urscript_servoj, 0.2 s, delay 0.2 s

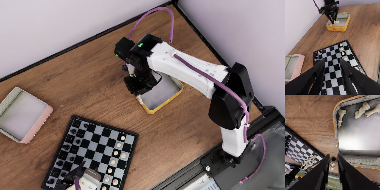R joints 20 121 104 -74 -13 23, 366 -128 98, -9 21 -97, -6 -98 -21, 18. L joints -31 46 35 -28 15 31, 212 126 181, 52 -61 -60, -85 -46 -27, 35. Camera 152 -9 750, 29 -19 -94, -52 -86 2
servoj([0.3515, 2.1074, 1.8151, -1.2876, -0.2312, 0.4029]) # right
rq_move(202) # right
servoj([-0.5470, 0.7943, 0.6132, -0.4820, 0.2671, 0.5344]) # left
rq_move(152) # left

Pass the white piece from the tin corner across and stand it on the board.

servoj([0.4134, 1.9567, 1.6620, -1.2332, -0.5510, 0.7407]) # right
rq_move(219) # right
servoj([-1.0225, 0.9309, 0.4912, 0.0039, -0.3665, 0.2936]) # left
rq_move(157) # left
